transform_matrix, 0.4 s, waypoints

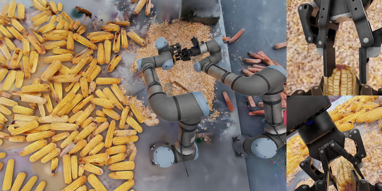R 684 116 122, -13 93 -33, 87 -5 -49, 42. L 686 135 75, 4 -41 -91, -99 -12 1, 51. Camera 124 416 1240, 25 -2 -97, -8 -100 0
right matrix: 0.474 0.871 -0.132 0.684 0.354 -0.051 0.934 0.116 0.806 -0.489 -0.332 0.122; gripper: 0.042
left matrix: 0.113 -0.993 0.044 0.686 -0.902 -0.121 -0.414 0.135 0.416 0.007 -0.909 0.075; gripper: 0.051

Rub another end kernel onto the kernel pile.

right matrix: 0.468 0.874 -0.134 0.687 0.351 -0.044 0.935 0.114 0.811 -0.485 -0.327 0.135
left matrix: 0.113 -0.993 0.044 0.686 -0.902 -0.121 -0.414 0.135 0.417 0.007 -0.909 0.075; gripper: 0.011
